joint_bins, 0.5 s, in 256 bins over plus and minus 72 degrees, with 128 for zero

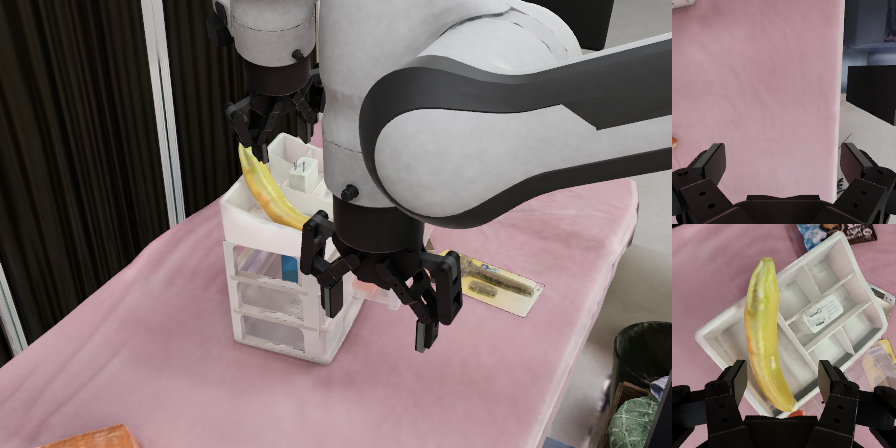R joints 16 15 17 -96 -24 109 21, 583 21 327, 16 -26 -95, -45 -88 16, 54. L joints -1 -40 0 -153 -1 113 45, 332 246 309, -1 -1 -100, -100 1 1, 85. Camera 114 689 760, 42 -71 -57, -87 -50 -1

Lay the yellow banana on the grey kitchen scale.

128 128 128 128 128 128 128 162 128 128 128 128 128 128 128 255
